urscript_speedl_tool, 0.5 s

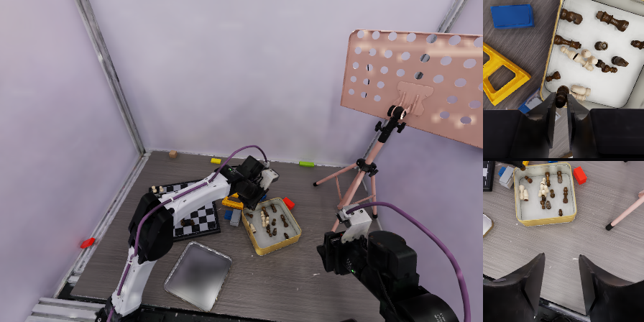R 241 561 251, -22 52 82, 97 0 25, 45. L 64 711 479, 45 83 32, 59 -2 -80, 14. Camera 828, 2 71 71, 100 -3 0

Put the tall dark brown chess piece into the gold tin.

speedl(in_tool([0.000, 0.000, 0.000, 0.00, 0.00, 0.00]), a=5) # right
rq_move(121) # right
speedl(in_tool([-0.038, 0.020, 0.074, -0.02, -0.01, 0.02]), a=5) # left
rq_move(255) # left
